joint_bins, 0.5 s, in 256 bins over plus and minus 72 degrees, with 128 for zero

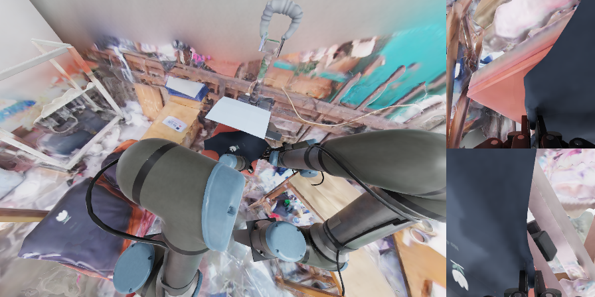R joints -108 -110 -132 -23 129 42, 439 -359 21, 27 55 -79, -77 -37 -52, 9. L joints -122 -121 -126 13 69 -154, 390 -256 29, 29 -58 -76, 90 44 1, 9. Camera 53 5 747, 55 -12 -83, -12 -99 7

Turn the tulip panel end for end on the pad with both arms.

123 121 138 117 137 105 0 122 125 134 129 139 112 0
